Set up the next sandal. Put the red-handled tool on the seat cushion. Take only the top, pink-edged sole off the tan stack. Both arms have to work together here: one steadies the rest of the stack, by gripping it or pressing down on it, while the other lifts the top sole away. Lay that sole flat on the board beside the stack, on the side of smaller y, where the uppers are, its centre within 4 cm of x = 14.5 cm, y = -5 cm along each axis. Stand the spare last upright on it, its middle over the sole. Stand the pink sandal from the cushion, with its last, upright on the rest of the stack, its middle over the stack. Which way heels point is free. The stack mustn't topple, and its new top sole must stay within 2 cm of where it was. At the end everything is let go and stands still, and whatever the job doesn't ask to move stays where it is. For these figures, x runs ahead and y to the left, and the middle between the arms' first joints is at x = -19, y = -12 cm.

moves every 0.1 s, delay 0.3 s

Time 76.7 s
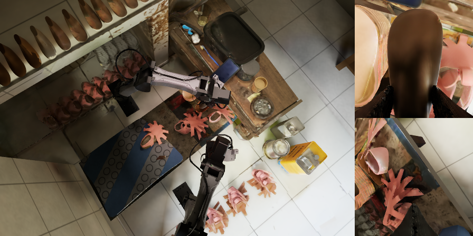C577 R544787287513588547496547412000 L540793345514596522579502439043

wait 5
L500508501
L501518502
L501531502
L503533501
L506523500499501496490
L509518500499501495490
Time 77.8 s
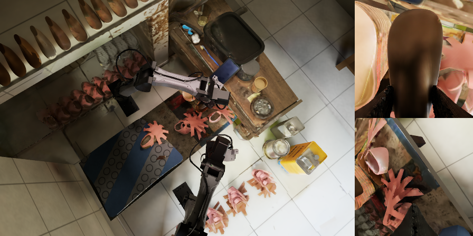C577 R544787287513588547496547412000 L539797346512597523579505439043

L511514500499501494490
L509514500499501495490
L507513501499501496490
L506510501
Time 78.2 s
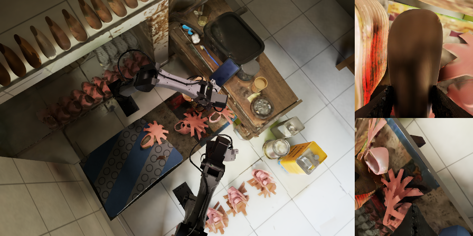C577 R544787287513588547496547412000 L538807346511597523579505439043

L506508501
L506507501
L505508502
L504509502
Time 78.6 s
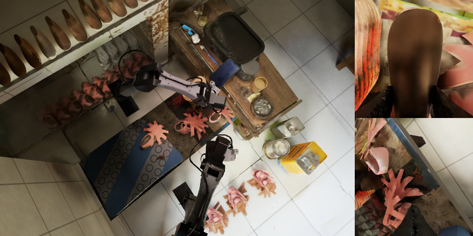C577 R544787287513588547496547412000 L539812345513597522579504439043

L502511502
L502509502
L502507502
L502506502
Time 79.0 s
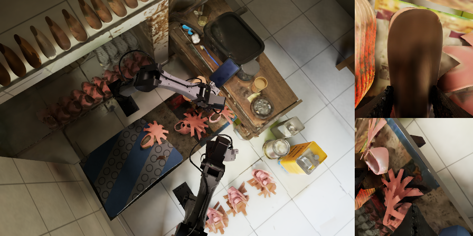C577 R544787287513588547496547412000 L539814345515596522579502438043

L502506502
L502506502
L502506502
L502505502
L502505502
L502505502
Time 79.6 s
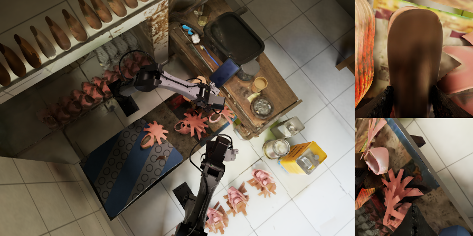C577 R544787287513588547496547412000 L539815345515596522579502438043

L501505502
L501505502500499501514
L501505502500499501514
L501505502500499501513
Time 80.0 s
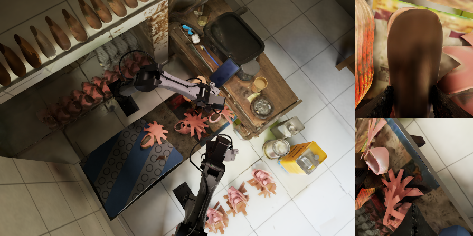C577 R544787287513588547496547412000 L540815345515596522578502438043

L498503501
L496501498
L496500498
L497475498
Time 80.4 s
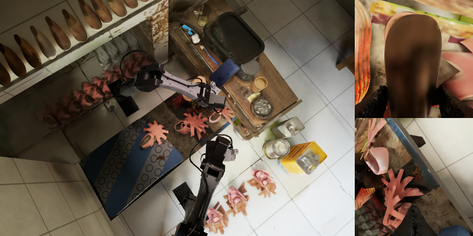C577 R544787287513588547496547412000 L541816346516596522579501438055

L498451498
L497434497
L493429496
L474444490500500502531
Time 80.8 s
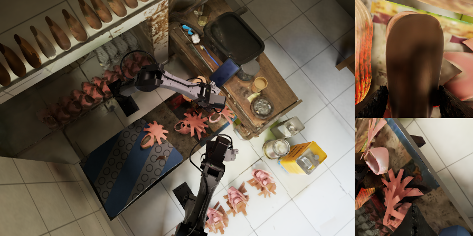C577 R544787287513588547496547412000 L541814346515596522579501439055

L460457483500501503531
L457465480499501502516
L456469475
L456474476498500499500
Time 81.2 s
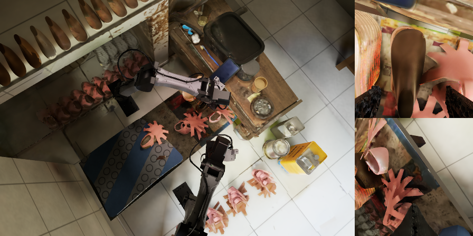C577 R544787287513588547496547412000 L542799345516596522579501439078

L454477475
L465480482
L467479481498499498500
L464480481
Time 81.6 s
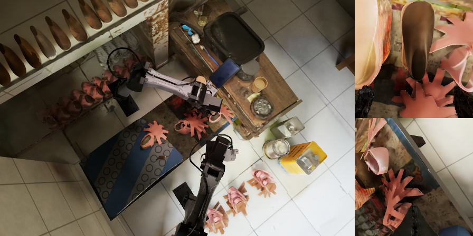C577 R544787287513588547496547412000 L531794338515597521577502436086

L456480477498499499500
L465480482
L464480483498499498500
L462481484498498499500
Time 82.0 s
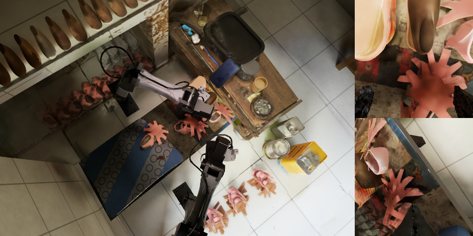C577 R544787287513588547496547412000 L522793331515597521576502435086

L455482480
L464482484
L463482486498498499500
L460483487
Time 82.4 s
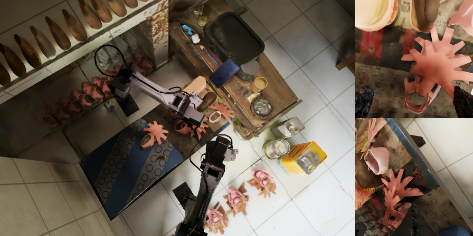C577 R544787287513588547496547412000 L513790324516597519575501434086

L454483484499498500500
L462483487
L462484489499498500500
L460484490499497500500
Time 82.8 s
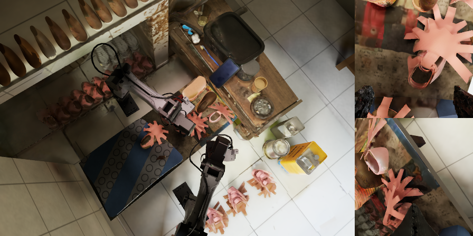C577 R544787287513588547496547412000 L504788317517597518574499433086

L454484486
L462484490
L463485492499498500500
L462484492499497500500
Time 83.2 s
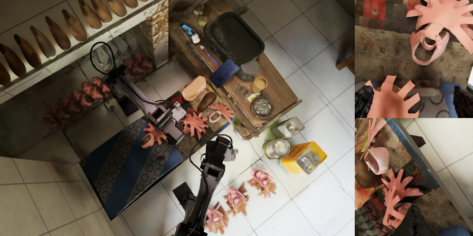C577 R544787287513588547496547412000 L494786310518597517573498431086

L456482488
L463483492
L466482494498497500500
L470481494497497500500
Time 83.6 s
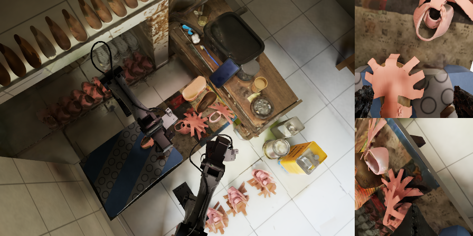C577 R544787287513588547496547412000 L485785303519597516572498430086

L469480492497497500500
L469480491497498499500
L475482495497497500500
L481489501498497501500
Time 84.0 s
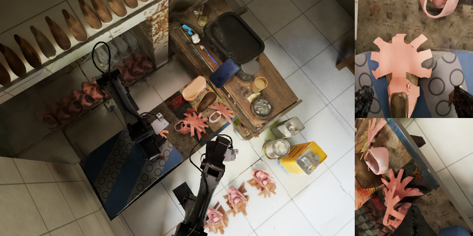C577 R544787287513588547496547412000 L476785298519597517571498430086

L486493503498498501500
L487496504
L487499503
L487501503
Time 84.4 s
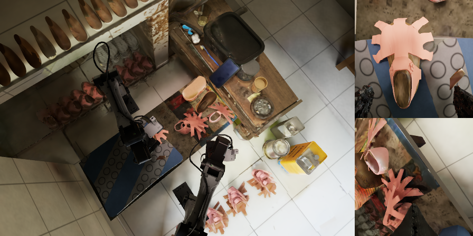C577 R544787287513588547496547412000 L471783294520597515571496430086

L488501501
L488501500
L490499501497500501500
L491496501497500501500
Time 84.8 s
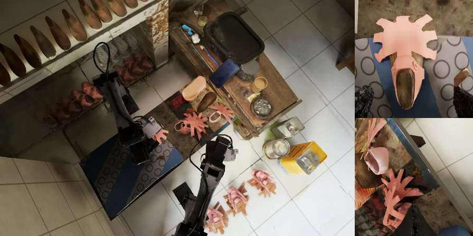C577 R544787287513588547496547412000 L469785295520597516571497430086

L492494502497499501500
L492493502497499501500
L491493503
L491493503
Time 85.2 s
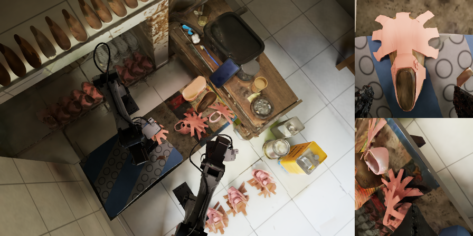C577 R544787287513588547496547412000 L468787294520597516571497430086

L492493503
L494494503
L495497503
L497500503
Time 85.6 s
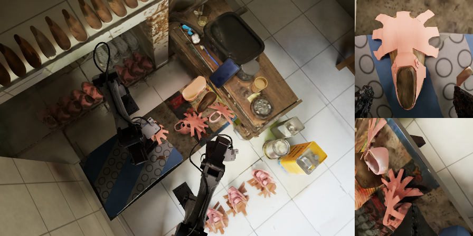C577 R544787287513588547496547412000 L468786294520597514571496430086

L497501503
L498501503
L499501503
L499501502
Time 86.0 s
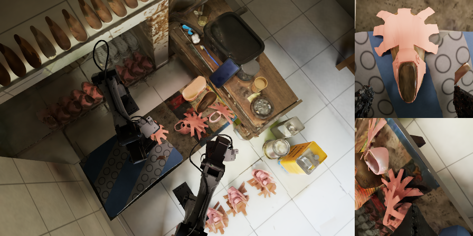C577 R544787287513588547496547412000 L467785294520597512572494430086

hold
hold
hold
hold
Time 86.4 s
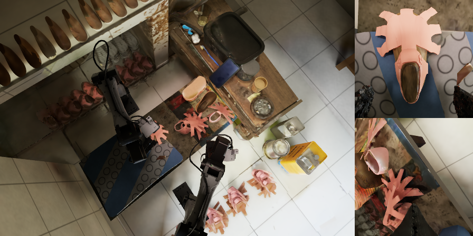C577 R544787287513588547496547412000 L466785295519597513572495430086

L502512501499500499500
L503521502498499498500
L504526501496499497500
L508520493492498495500
L511514489490498495500
L512510487491498495500
